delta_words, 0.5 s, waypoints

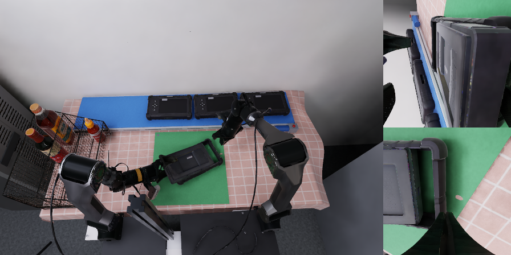R 114 867 447, -23 96 -13, 86 27 43, 0. L -104 879 341, 83 37 43, -33 93 -16, 99. Camera 965, -2 86 51, 100 2 0

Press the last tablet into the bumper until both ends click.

R tipaway 0 open 1 L left 37 up 7 near 17 tipnear 7 ccw 9 tipleft 1 close 4
